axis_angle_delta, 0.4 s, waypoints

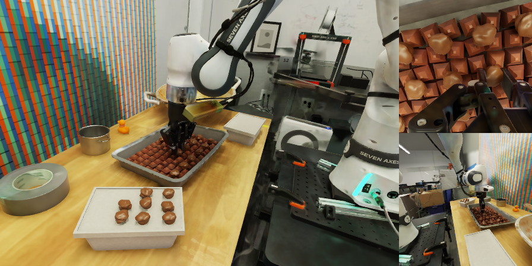R 520 122 42, 0 1 -100, 24 97 1, 21. Camera 213 680 414, 35 -83 -43, -90 -43 9

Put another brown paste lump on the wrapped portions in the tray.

position: -0.2 -0.1 0.4; rotation: -0.42 0.13 -0.90 0.7; gripper: 2.0
